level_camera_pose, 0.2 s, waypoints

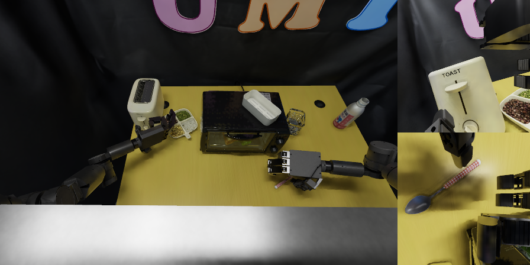R 356 766 273, 1 100 2, 76 1 -66, 57, tips -59 -59 142, -74 -124 140, -49 -141 138, -6 -90 64. L -229 721 520, -53 15 83, 82 -18 55, 128, tips -62 48 147, -95 191 126, -74 219 119, -11 105 32. Base. Camera 838, 0 85 53, 100 0 0
R589691318501600502576501434057t500500500i500500500m500500500r500500500 L443680380447515583582482555128t500500500i500500500m500500500r500500500 B500500500

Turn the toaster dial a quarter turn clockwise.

R589691318501600502576501434060t500499500 L443681380447515583582482555128t501500500
